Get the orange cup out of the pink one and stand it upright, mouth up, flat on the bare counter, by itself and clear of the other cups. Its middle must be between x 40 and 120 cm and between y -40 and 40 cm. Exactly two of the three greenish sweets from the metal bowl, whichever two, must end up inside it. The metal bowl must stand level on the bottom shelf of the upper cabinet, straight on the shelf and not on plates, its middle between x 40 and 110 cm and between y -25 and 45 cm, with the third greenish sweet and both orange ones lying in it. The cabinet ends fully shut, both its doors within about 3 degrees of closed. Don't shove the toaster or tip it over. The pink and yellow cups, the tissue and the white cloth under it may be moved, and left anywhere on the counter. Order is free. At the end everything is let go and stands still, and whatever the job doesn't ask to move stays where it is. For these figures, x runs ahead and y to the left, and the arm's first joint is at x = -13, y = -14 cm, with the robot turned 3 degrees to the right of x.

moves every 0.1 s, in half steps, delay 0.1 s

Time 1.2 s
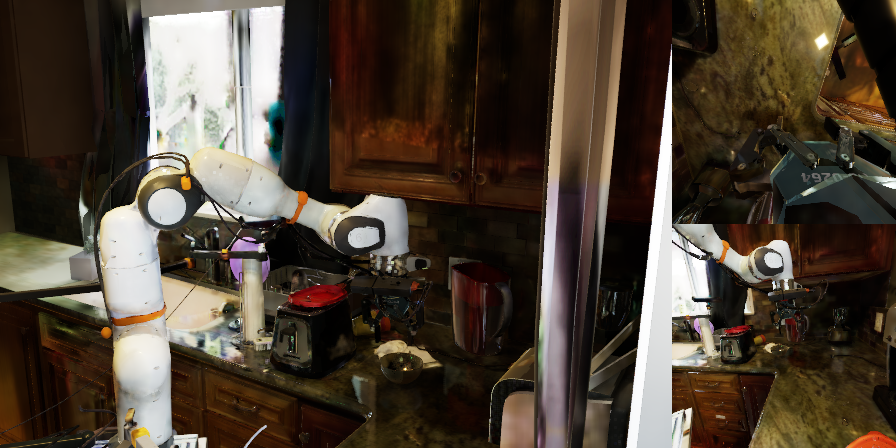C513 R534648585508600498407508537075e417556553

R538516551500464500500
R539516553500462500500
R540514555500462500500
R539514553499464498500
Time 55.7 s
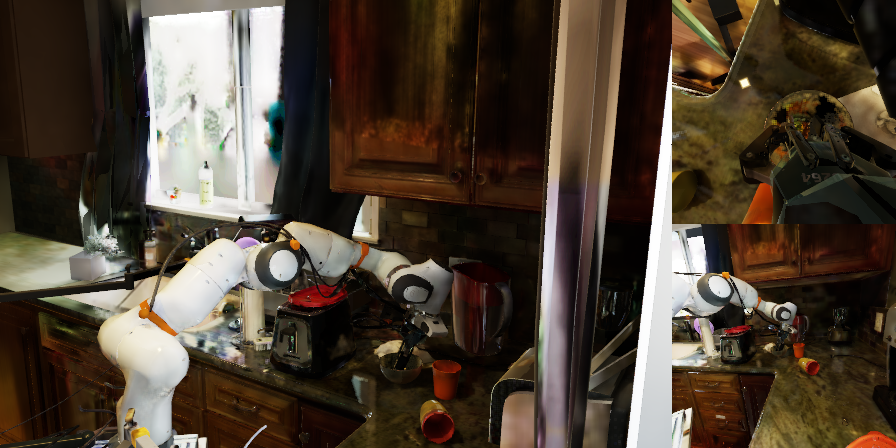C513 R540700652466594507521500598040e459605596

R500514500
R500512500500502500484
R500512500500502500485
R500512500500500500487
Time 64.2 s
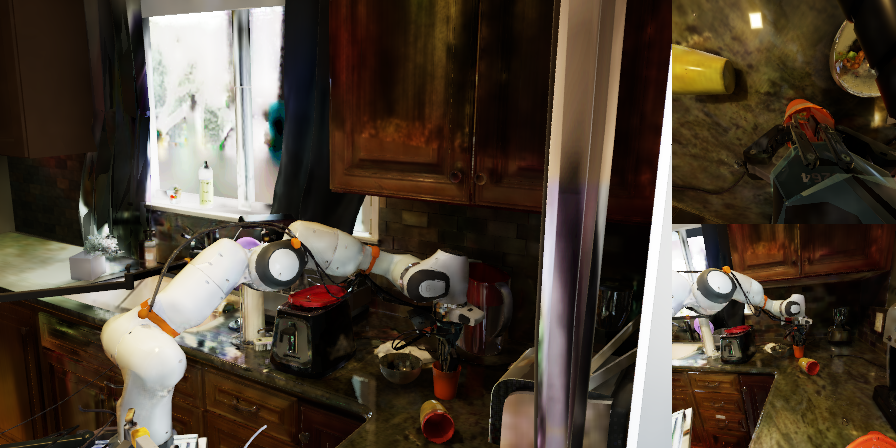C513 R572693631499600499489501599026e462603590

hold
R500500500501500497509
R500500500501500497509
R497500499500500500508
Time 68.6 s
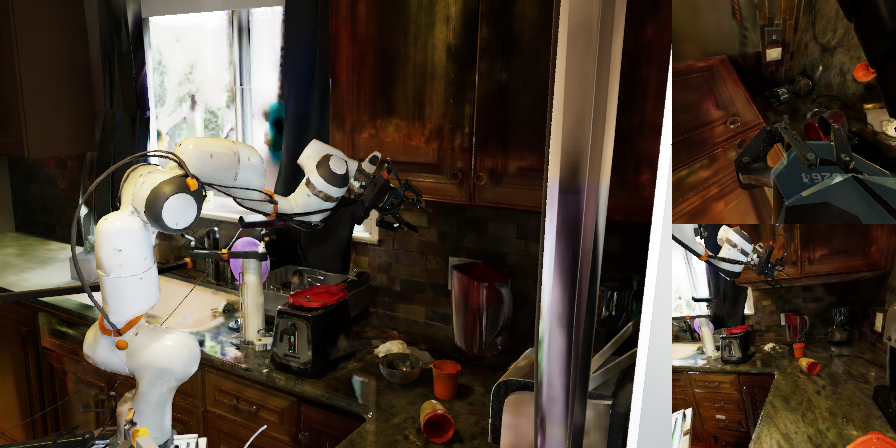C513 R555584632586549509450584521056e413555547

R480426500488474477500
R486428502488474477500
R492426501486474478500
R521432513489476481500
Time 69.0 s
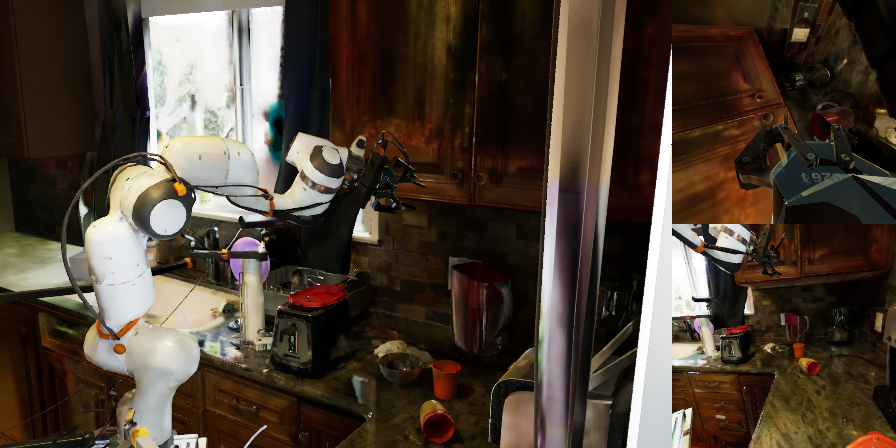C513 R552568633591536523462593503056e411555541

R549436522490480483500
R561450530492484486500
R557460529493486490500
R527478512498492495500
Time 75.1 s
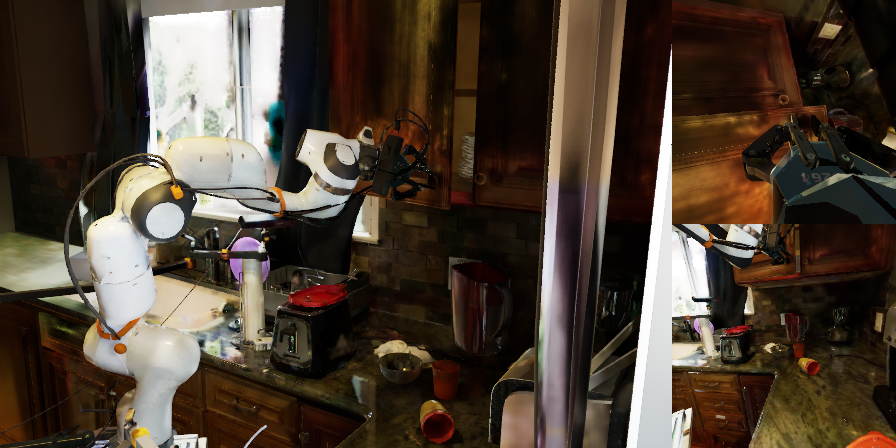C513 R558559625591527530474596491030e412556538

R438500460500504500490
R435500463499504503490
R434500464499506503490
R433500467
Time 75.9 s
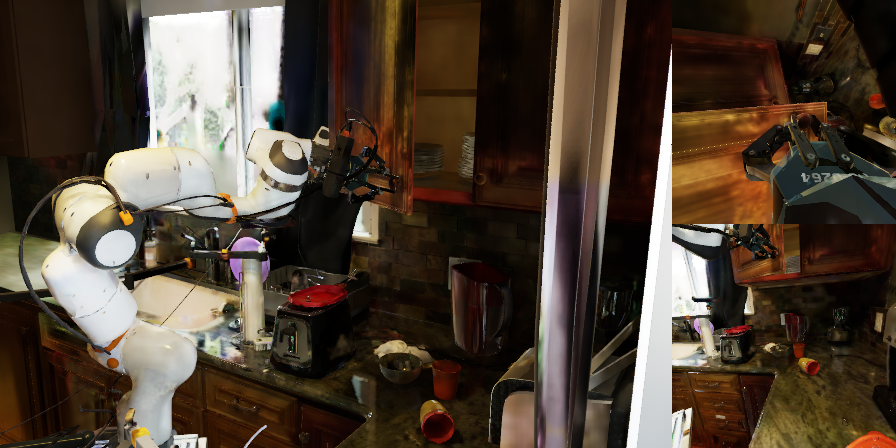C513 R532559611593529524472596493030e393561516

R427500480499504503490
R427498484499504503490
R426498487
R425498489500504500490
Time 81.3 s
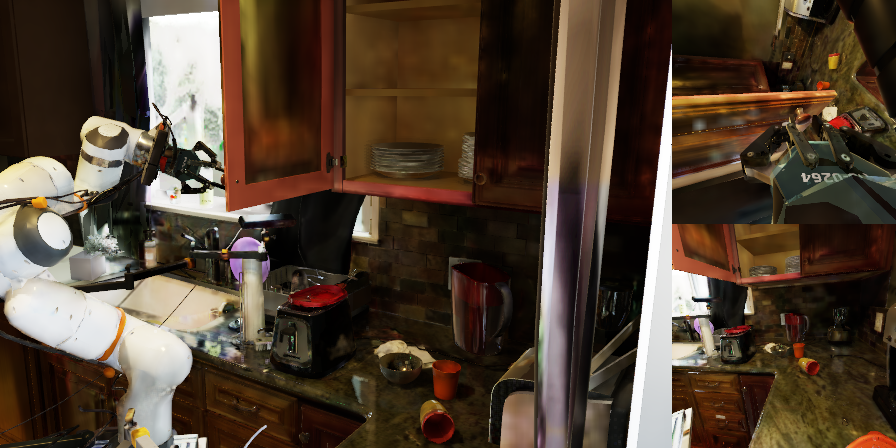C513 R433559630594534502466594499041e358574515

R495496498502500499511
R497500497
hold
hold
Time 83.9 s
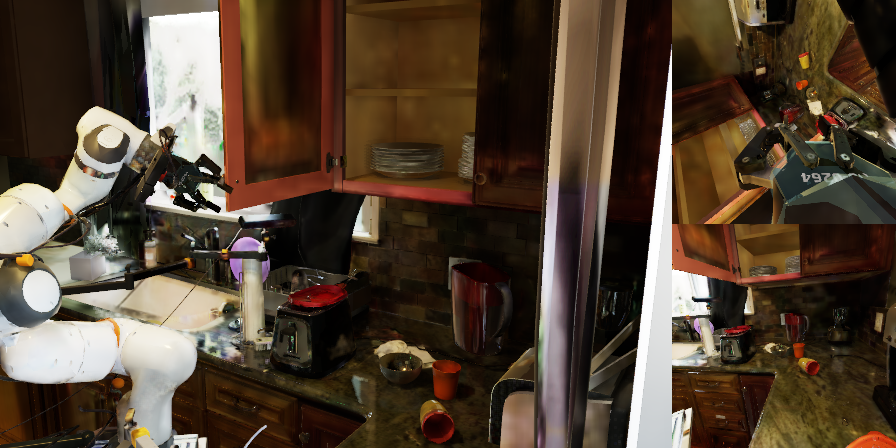C513 R438569605583555512444579524056e361589493

R557536494505502517500
R557536496506502519500
R557536496506502519500
R557536496505502517500
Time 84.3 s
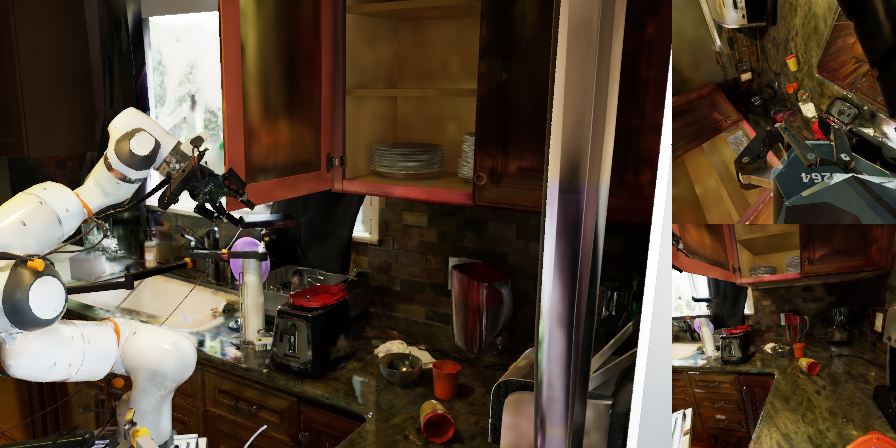C513 R449578603574566513434569529056e364588493

R557536494505502517500
R557536496507502516500
R558536498507502516500
R558538503505500517500
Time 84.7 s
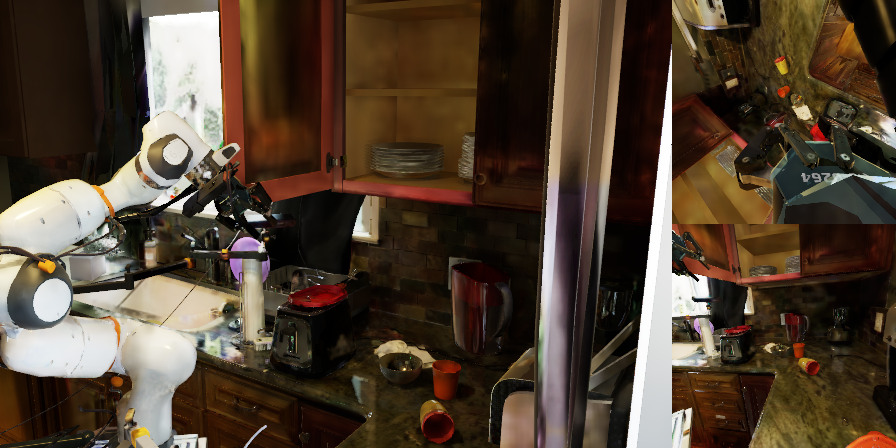C513 R461586602565574515426558534056e367585494

R557536505505500517500
R557536510505500515500
R556536512504498514500
R557536516503496512500
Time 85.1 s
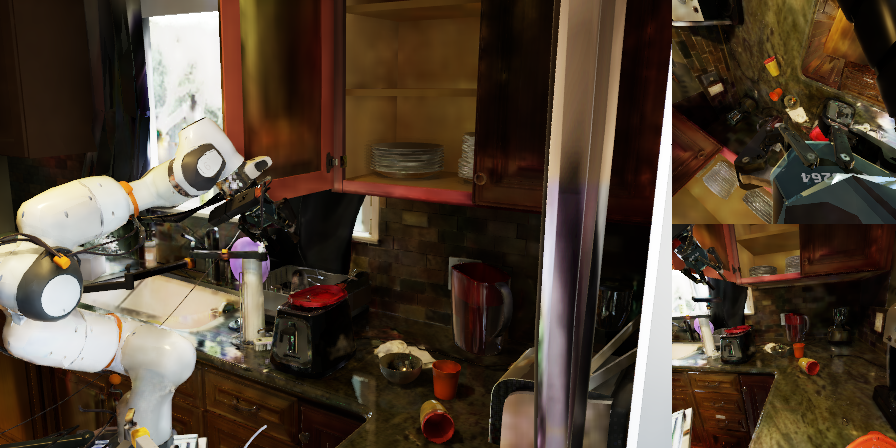C513 R473595603555581518419547536056e372579497

R556536519503496512500
R554536524503496512500
R552536527502496510500
R551536532501494508500
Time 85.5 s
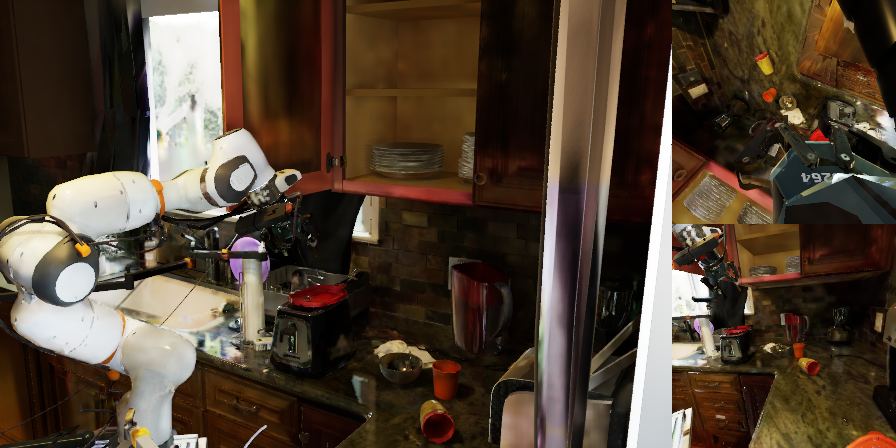C513 R484604607547586522414538535056e378572502

R548534533501492508500
R549534537501492506500
R548534540501492506500
R547534542500492504500
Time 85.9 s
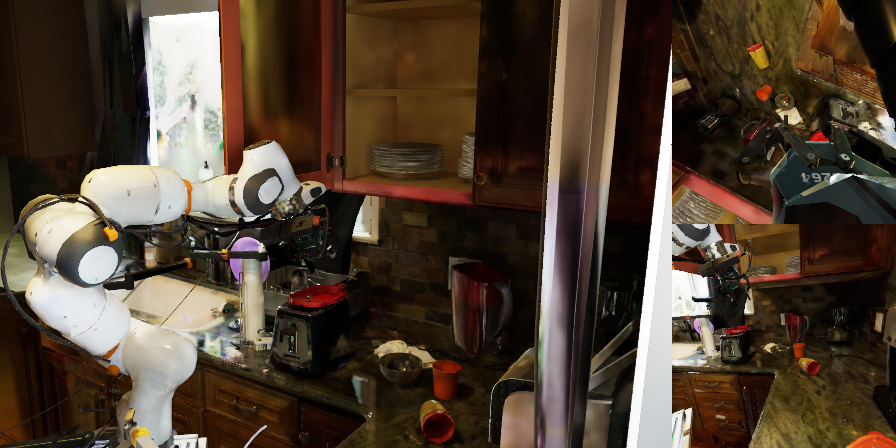C513 R493612614540588524410533530056e387566509

R547532541500490504500
R546534539500492504500
R547536541501492506500
R548534540501490506500
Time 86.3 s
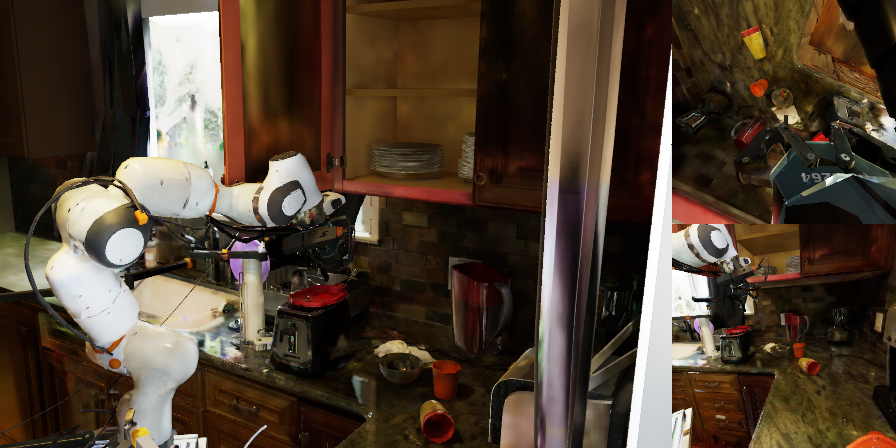C513 R502620622535590527407529524056e397560518

R549532542501490506500
R547534541500492504500
R547536542500492504500
R547536541502492504500
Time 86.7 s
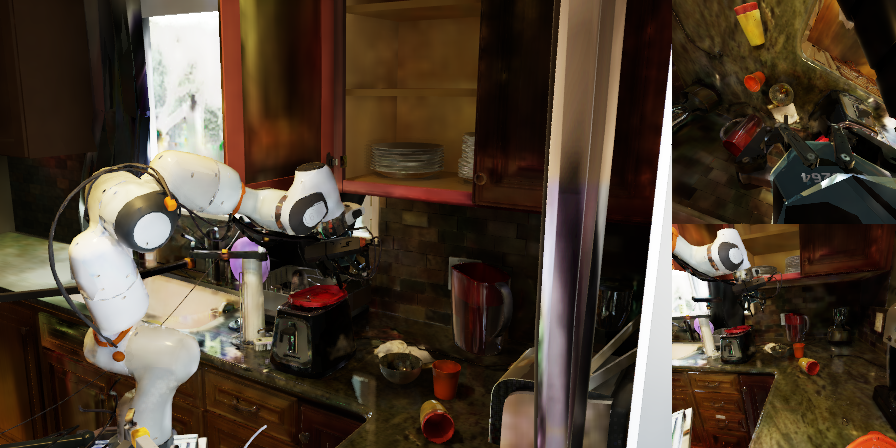C513 R511628630529591529405525518056e406556530

R550532539502492505500e544496566
R547534541501490506500
R547536542500490504500
R547538542502492504500
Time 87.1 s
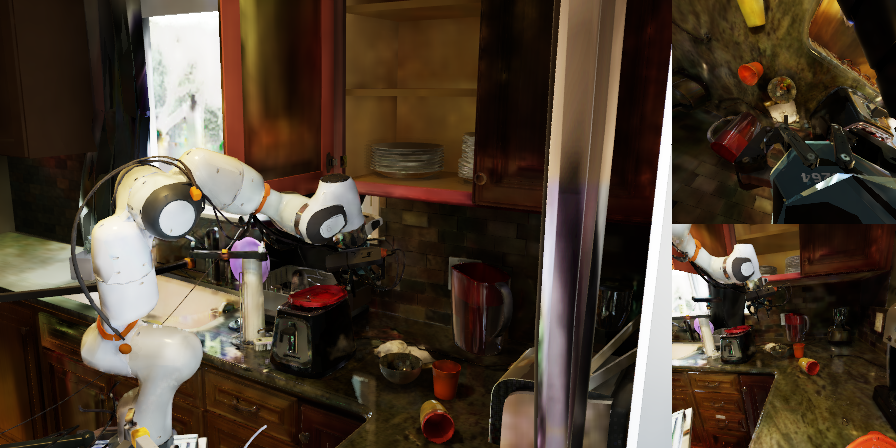C513 R520636638523592531403521512056e414556544

R547540541504492505500
R545542537506492504500
R542544536510492502500
R534552533514494502500
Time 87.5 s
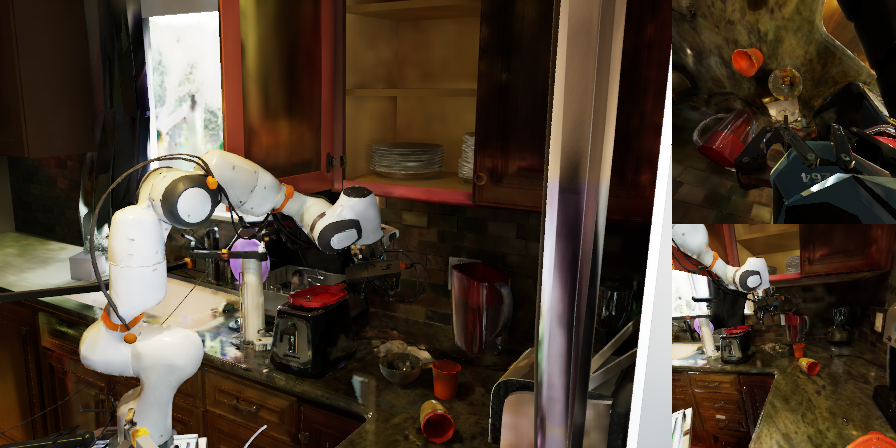C513 R528645646518592535402517507056e419558562

R533556529519496503500
R521560523526500499474
R513562518531502497474
R500564504535504495476
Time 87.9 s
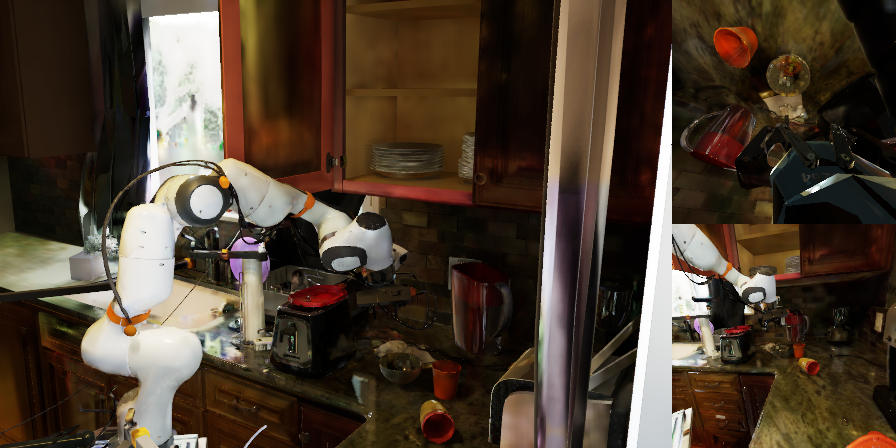C513 R533658652516585550401514508049e423561574

R494560496537506495486
R497532497522504495495
R495526498518504496500
R494524505523504497500
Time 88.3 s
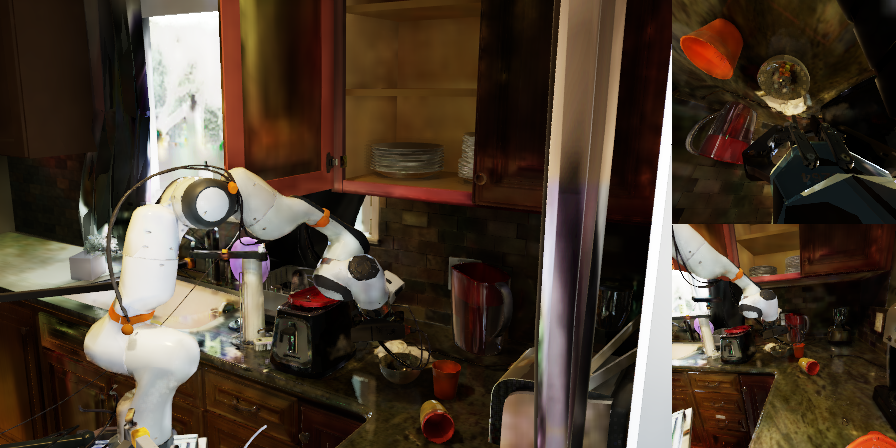C513 R532668651520573566402514515030e425563575

R490540493524504496500
R499524492512502497500
R499510503510502498500
R497512503510502498500
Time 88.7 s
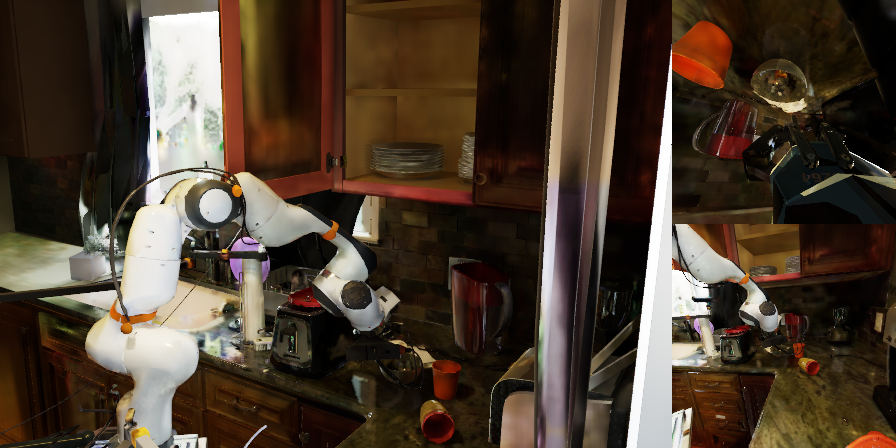C513 R530673650523563574403513519030e427564576

R497520497512502497500
R500516496510502498500
R498512501510502498500
R497516499508500499500
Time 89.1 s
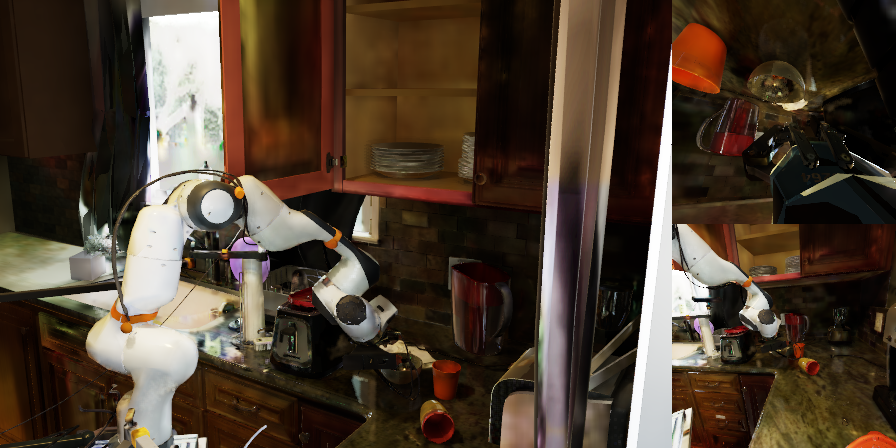C513 R529676650525557578403512522030e428564577

R499516498508500499500
R501512497506502499500
R500504500
hold
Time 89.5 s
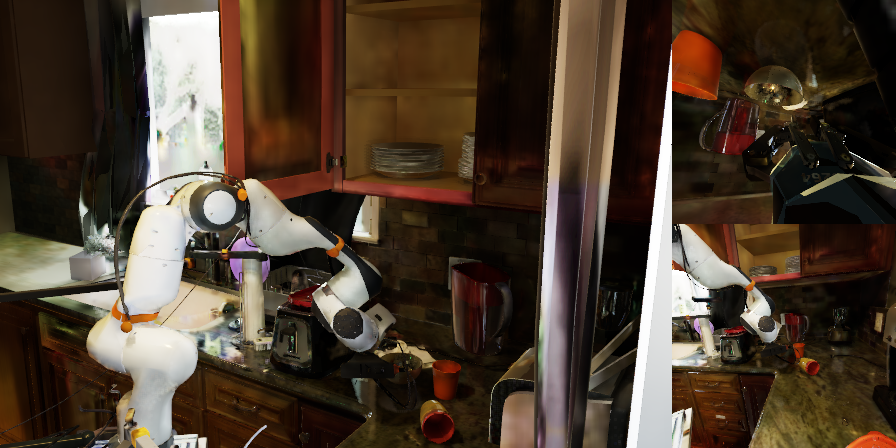C513 R528678650526553581404511524030e429565578

hold
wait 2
R506518513
R509532525
R508530523
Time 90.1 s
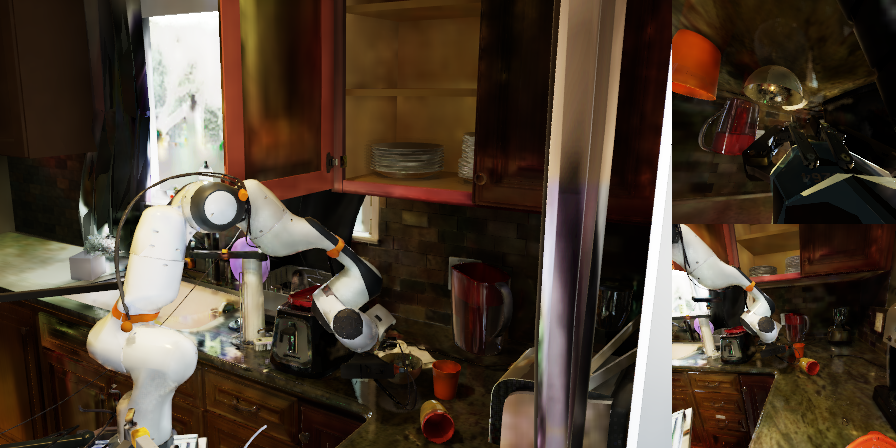C513 R529680651526553581404512524030e430566579

R507522516
R507512510
R504520514
R503520512
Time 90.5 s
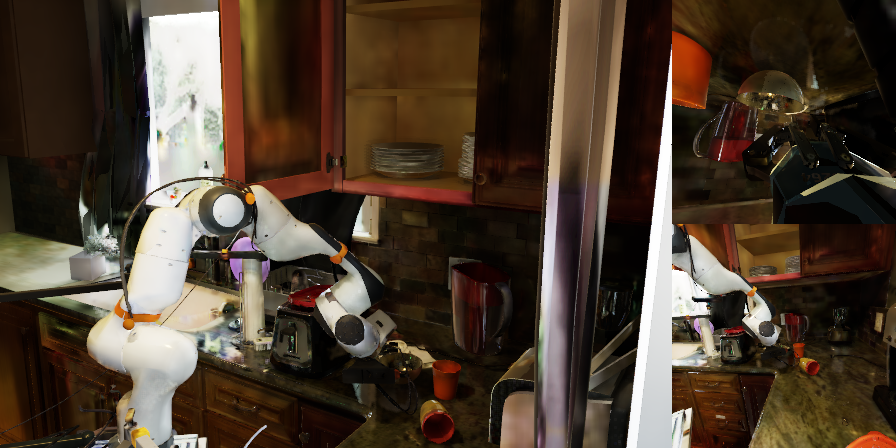C513 R530685654526553581404512524030e432569583

R504512509
R505510506
R503514507
R503516507
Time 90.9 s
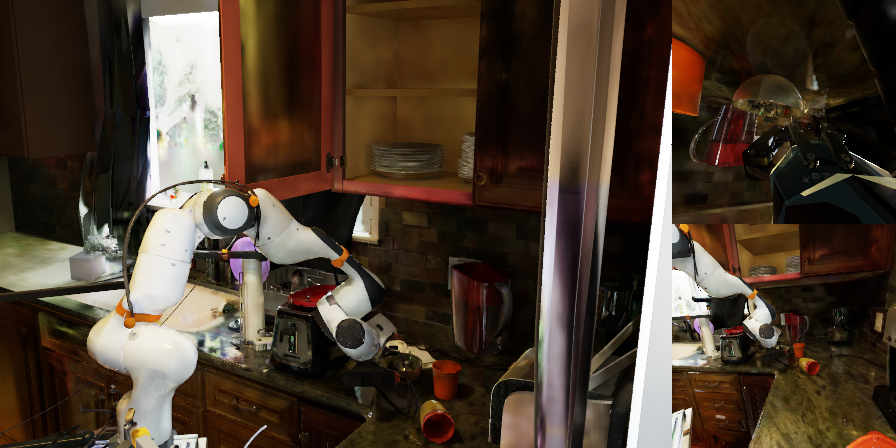C513 R530688656526553581404512524030e433571586

R502512505
R503506503501500497470
R503502501501500497470
R503500501500500500472
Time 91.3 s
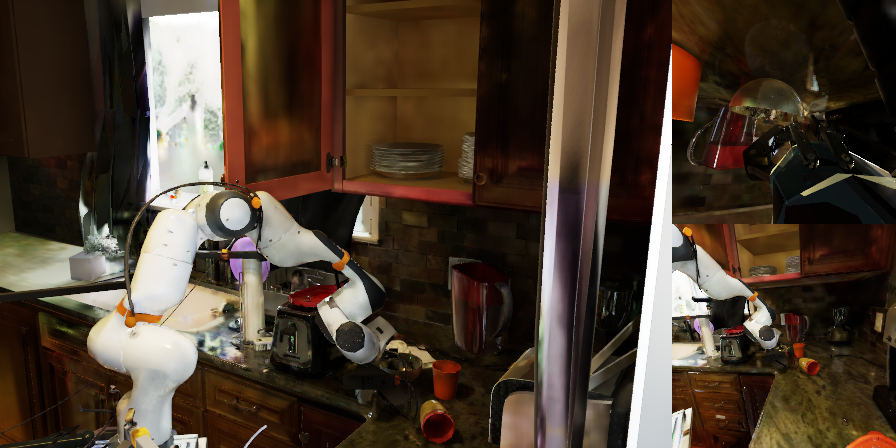C513 R530690657527553581404512524023e434572588

R501502502501500502482
R501502502500498500491
R500504500500498500495
R499504498500500500495
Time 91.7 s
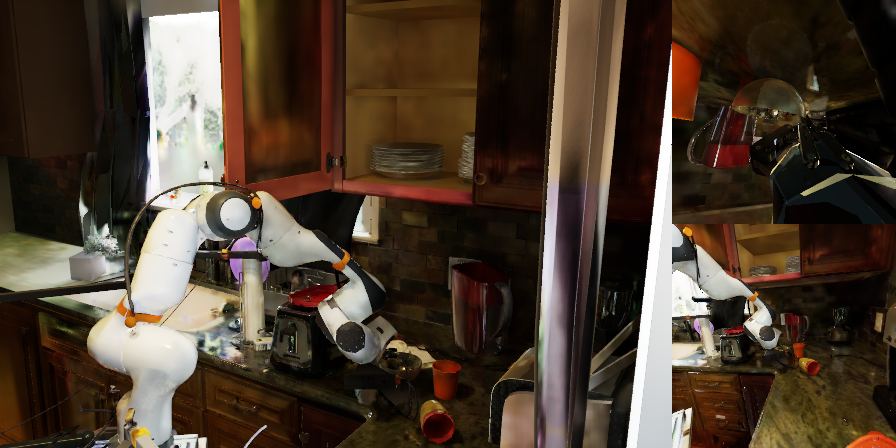C513 R530689657526552581404512523005e434572588

R499504498500500500495
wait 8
R499474498
R499446498
R500414500
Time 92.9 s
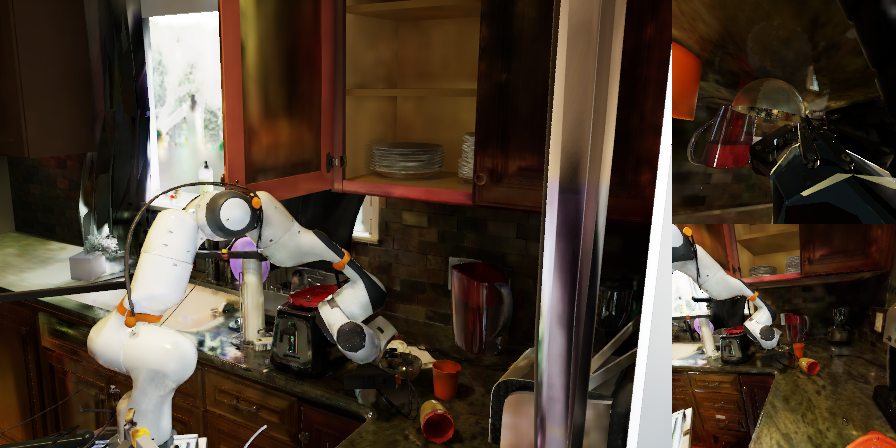C513 R530688657526553581404512523005e433571586

R498404501
R495402498500502500495
R495394498
R493386499500504500495
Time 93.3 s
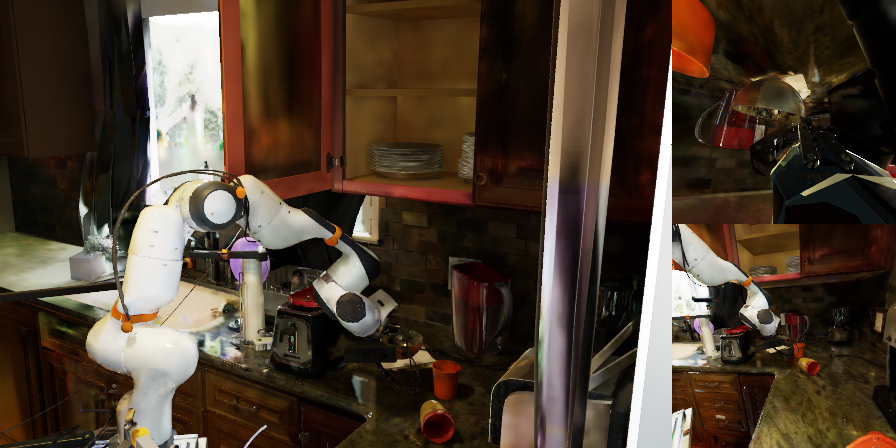C513 R531669657527553581404512524005e427564577

R495388498
R492392497
R494390496500502500495
R496390495
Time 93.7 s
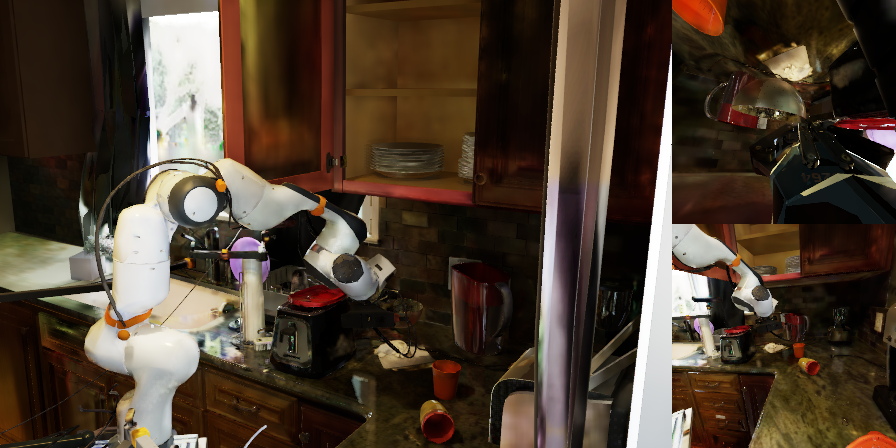C513 R530646657529553580404512526005e420558564

R493392499500504500495
R495392498
R495390498500504500495
R495390498
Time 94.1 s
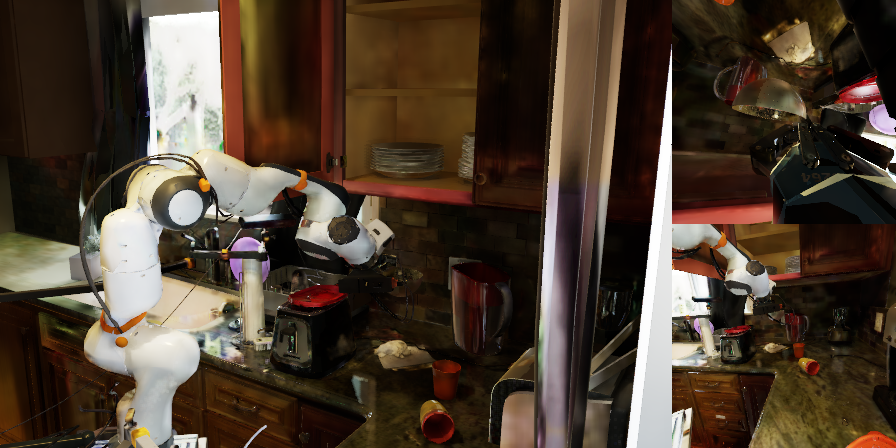C513 R529623657531552579405512529005e415555553

R495392498
R497392497500502500495
R496390495500504500495e473496484
R494390496e475498489
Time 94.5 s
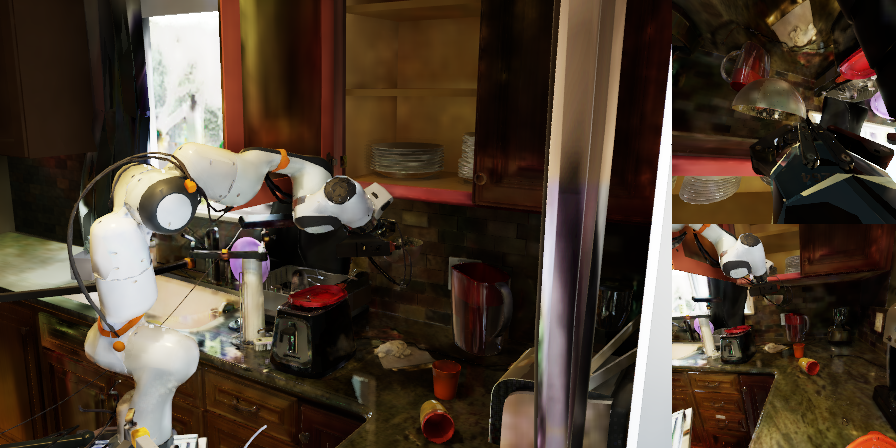C513 R529601657533552579406512531005e411555546

R494392496498502501495
R498390495
R496390495500502500495
R494390496500504500495
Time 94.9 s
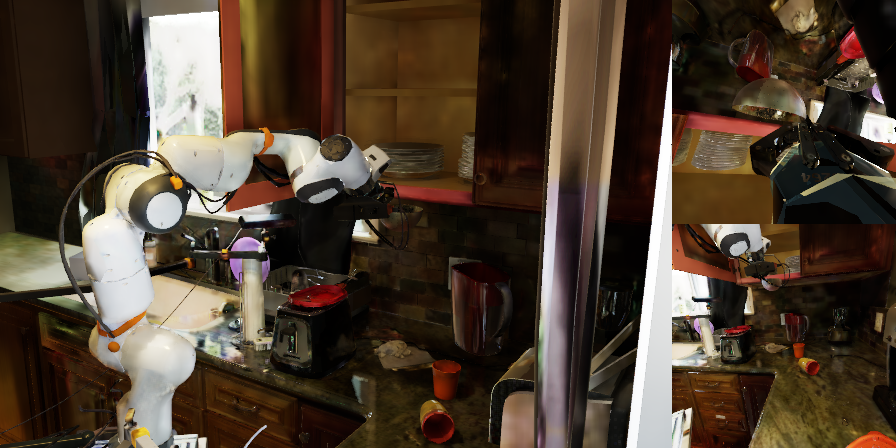C513 R528578657534553578406512532005e407554545

R496392495
R494388496
R498388495500502500495
R501436497
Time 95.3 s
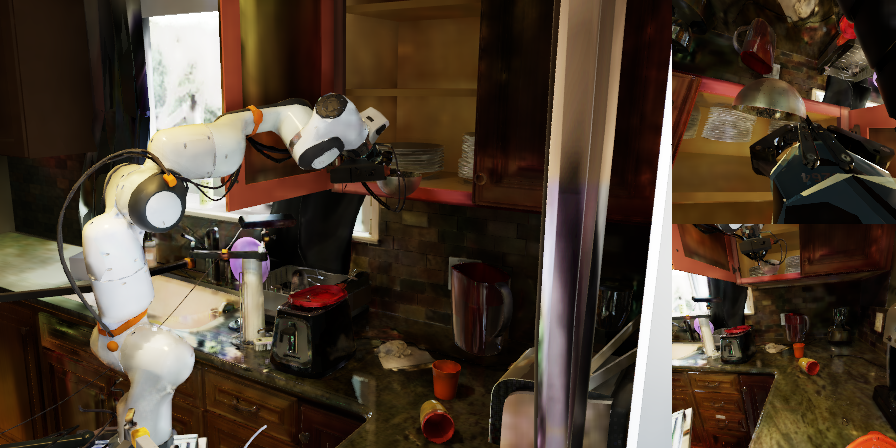C513 R527556657535553577407512534005e407554545

R499480498
R503504497
R500492496
R498490496
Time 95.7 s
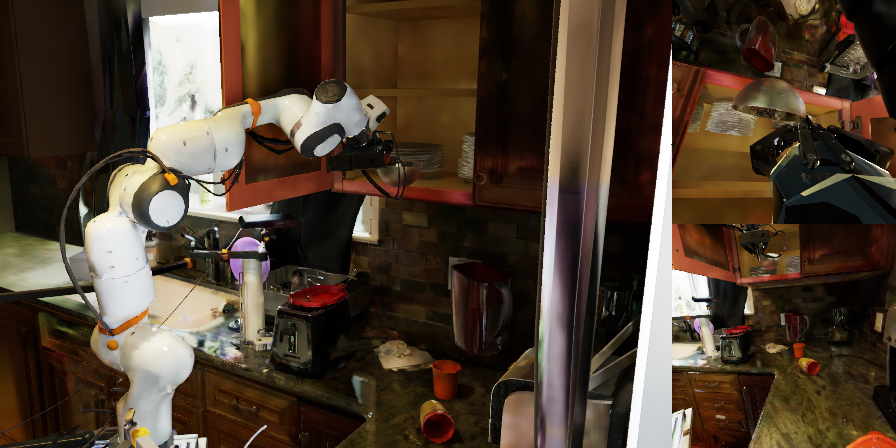C513 R527551657536553577407512535005e408554547

R498492496
R498494496
R498498496
hold
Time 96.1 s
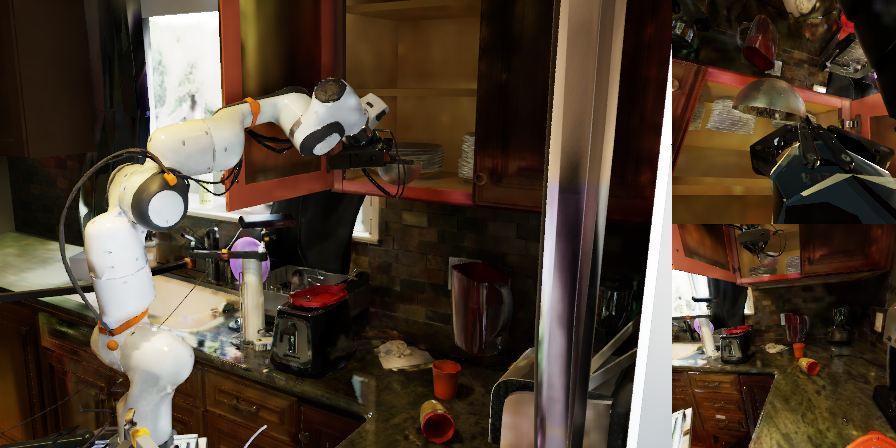C513 R527550656536553577407513535005e408554547

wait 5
R515500524
R531502550
R544502566
R545502561
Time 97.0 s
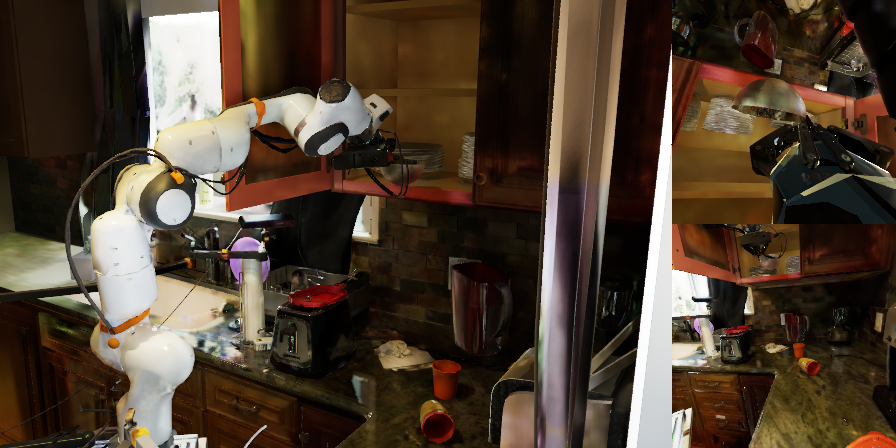C513 R530551662536553577407512535005e412555552

R539496553
R538498555
R540500561
R541502558
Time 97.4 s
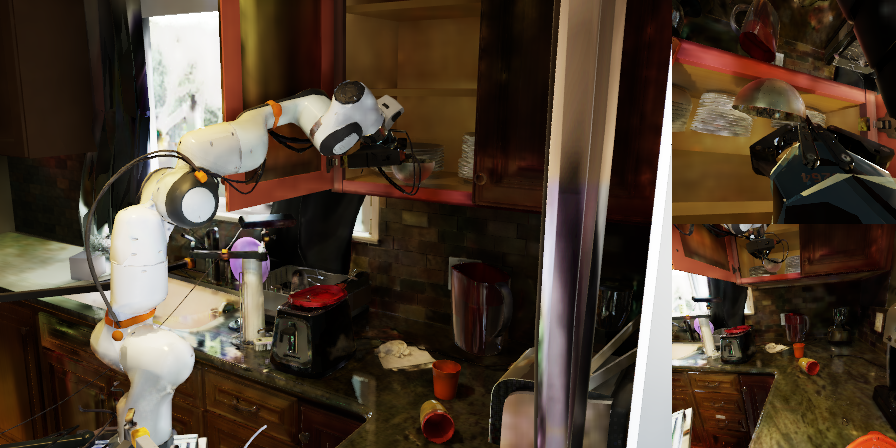C513 R538552674536553577407513535005e421558564

R540500555
R536498547
R526498534
R518500527
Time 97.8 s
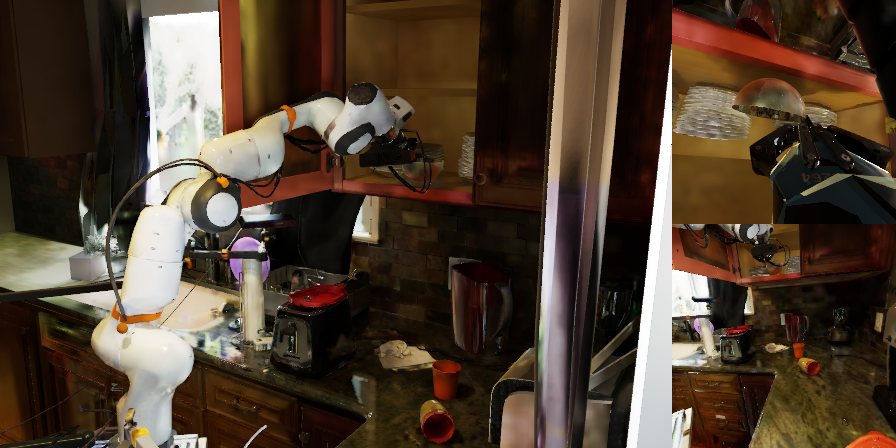C513 R546553685536553577407513535005e430564575

R516502521
R517504523
R516504521
R512500517
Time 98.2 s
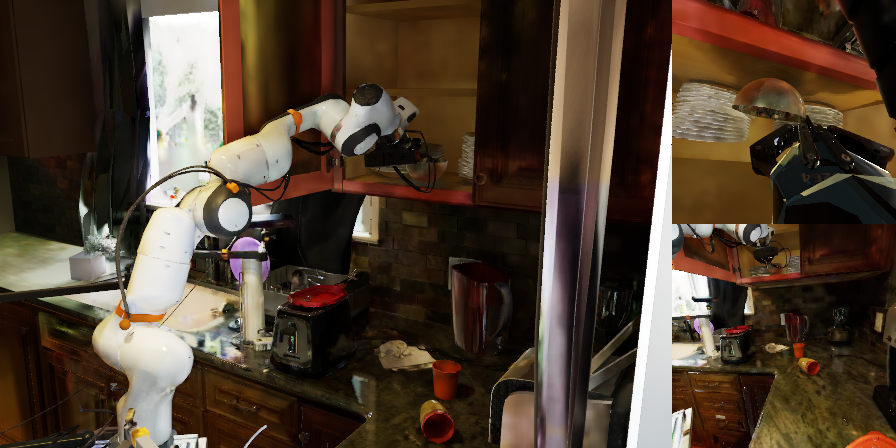C513 R549553690536553577407513535005e434569580

R506500508
R503506503
R501512502
R501516502
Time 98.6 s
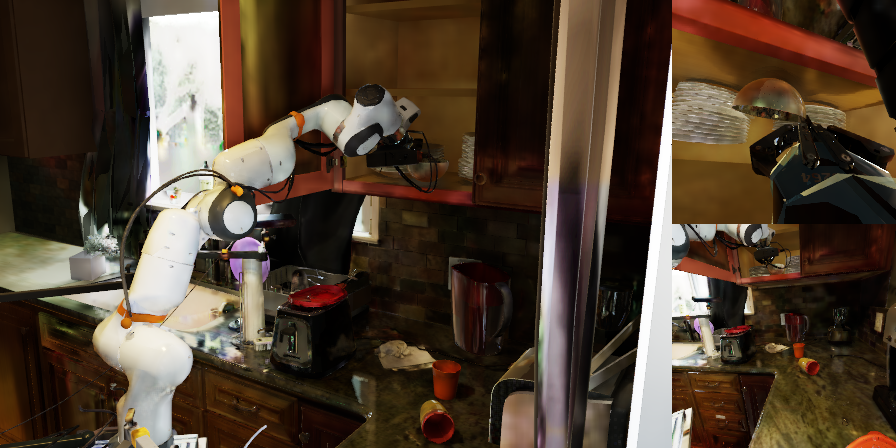C513 R550554691536553577407513535005e436571582

R501516502
R500508500
hold
hold
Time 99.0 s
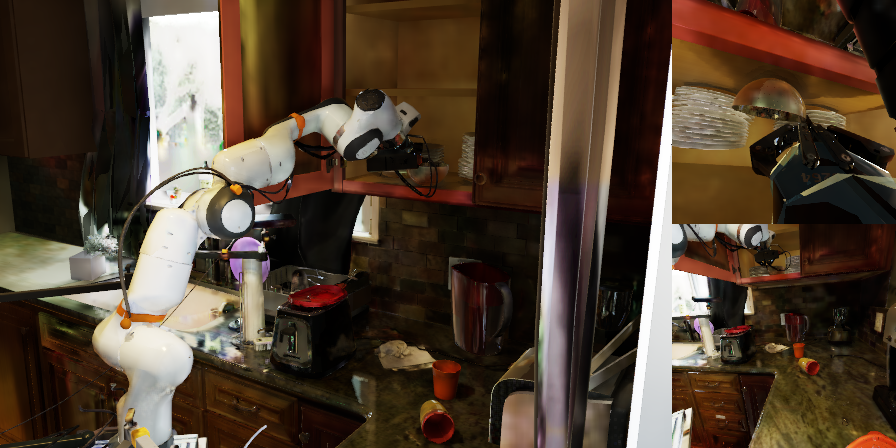C513 R550556691536553577407513535005e435570581

hold
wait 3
R500500500500500500519
R500500500500500500519
R500500500500500500518
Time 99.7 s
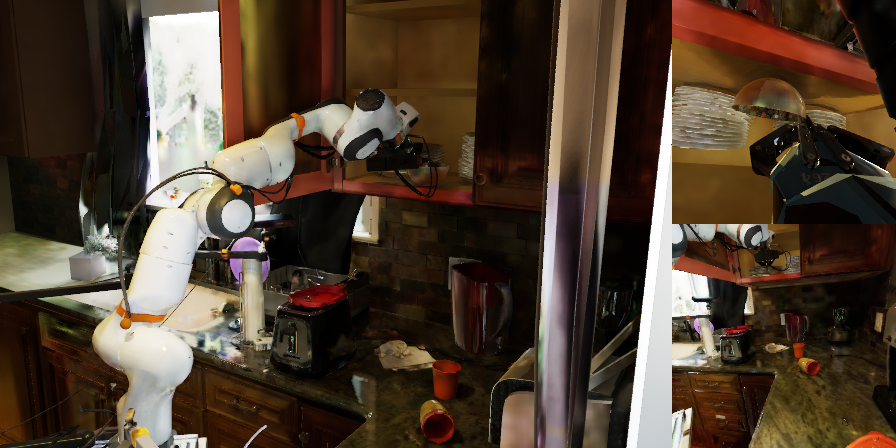C513 R550556692536553577407512535010e435570581

R500500500500500500509
hold
hold
hold
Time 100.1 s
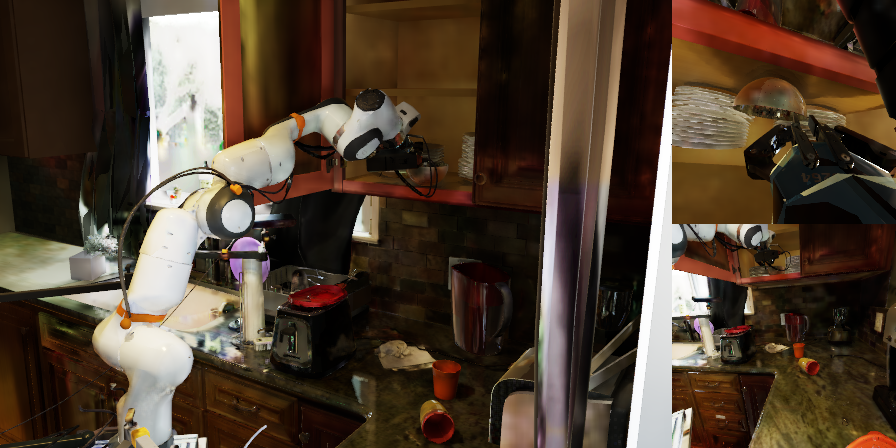C513 R550556692536553577407512535024e435569581

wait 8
R494478487
R488456477
R469460459
R457482451
R451498449
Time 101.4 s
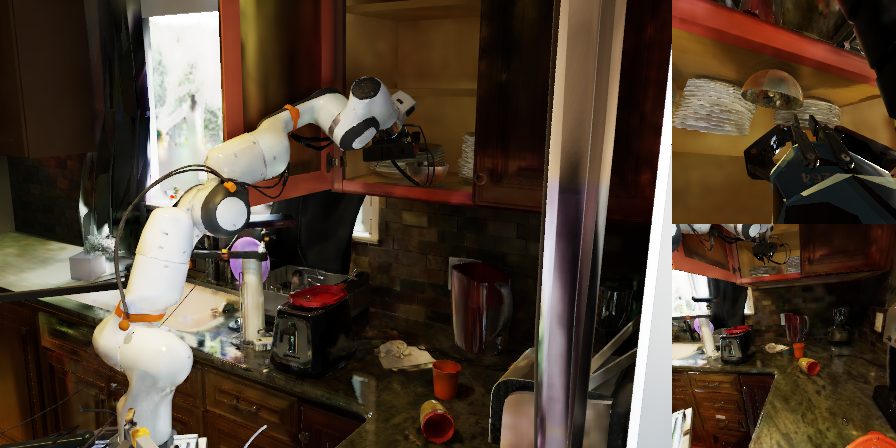C513 R546549686536553577407513535024e432566577

R451494449
R454496450
R452496451
R450498452501502502476
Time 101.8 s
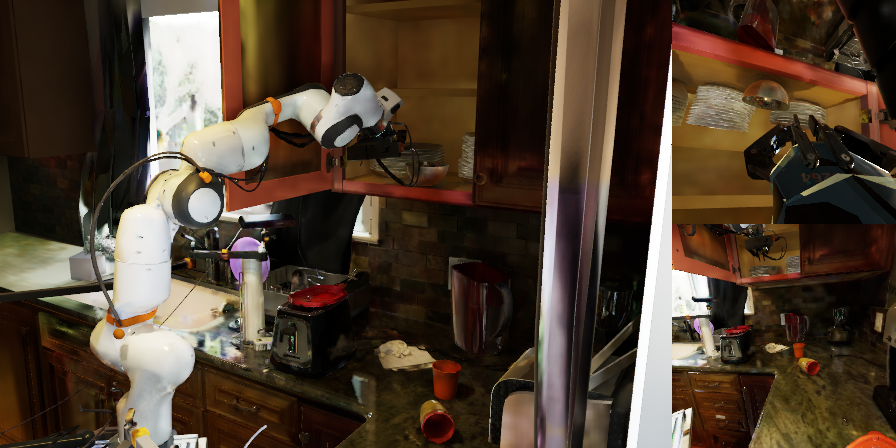C513 R536547675536553577407513535024e420558564

R448500453500502504476
R447504456499502503479
R447504456499502503488
R446504456
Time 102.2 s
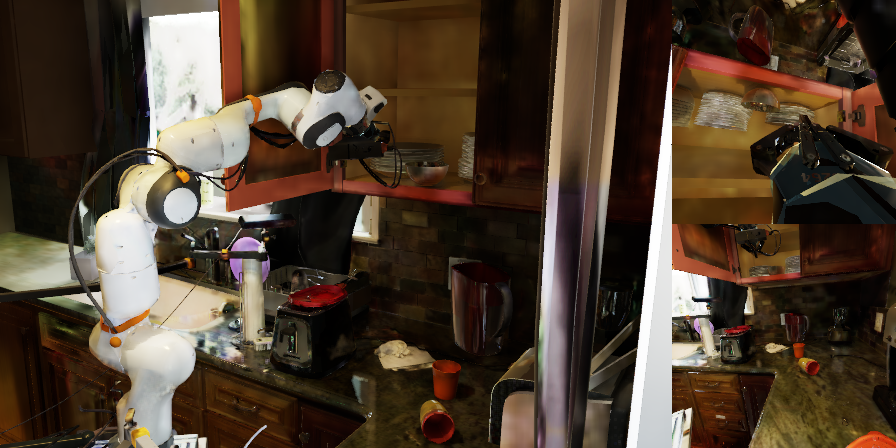C513 R524546666535554577407511535001e411555551

R447502456501502502500
R447502456502504504500
R447504456
R449504455
